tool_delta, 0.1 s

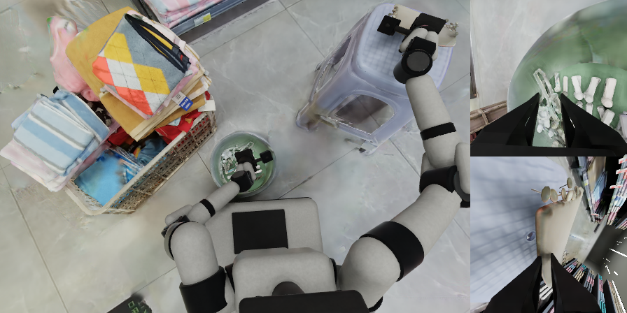R 533 703 522, 43 69 58, 27 -71 65, 13. L 57 1164 270, 16 81 56, 35 49 -80, 34. Camera 1249, 0 98 22, 100 0 0

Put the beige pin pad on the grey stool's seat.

R505491508501500500487 L501498499501498496501
